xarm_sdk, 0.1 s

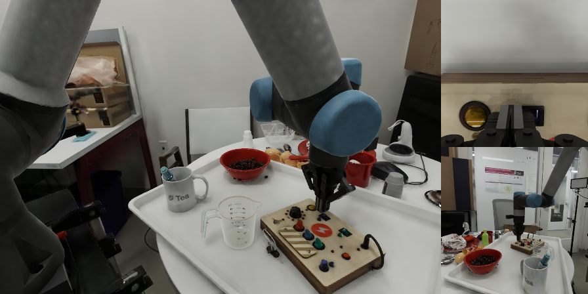R 533 -157 64, -1 0 -100, -29 -96 0, 1. Camera 90 -358 406, 58 71 -39, 75 -66 -8
arm.set_servo_cartesian([532.8, -157.4, 64.4, -179.9, 0.4, -16.6])
arm.set_gripper_position(14)

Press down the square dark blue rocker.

arm.set_servo_cartesian([533.6, -160.9, 59.2, -179.9, 0.3, -16.7])
arm.set_gripper_position(0)
